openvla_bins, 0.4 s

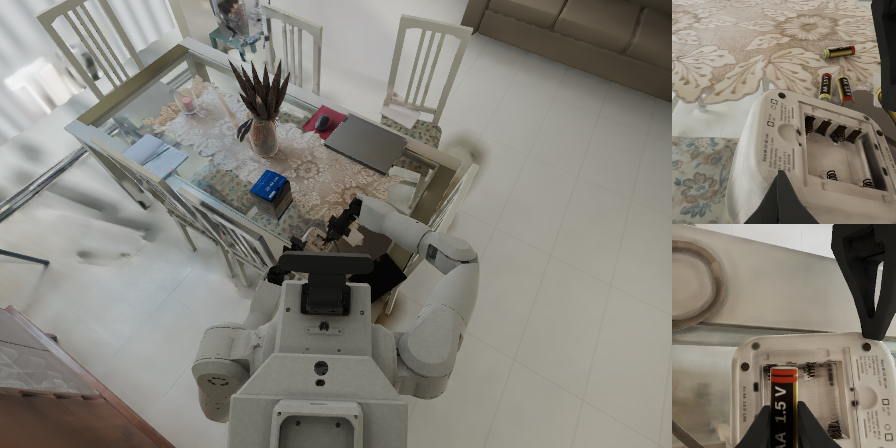R -35 66 1440, -59 67 46, -78 -62 -8, 14. L -131 83 1443, 45 -55 70, 87 44 -22, 0. Camera 1387, 2 -48 -88

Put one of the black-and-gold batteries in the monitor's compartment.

123 131 135 129 125 126 21 128 128 128 128 128 128 0
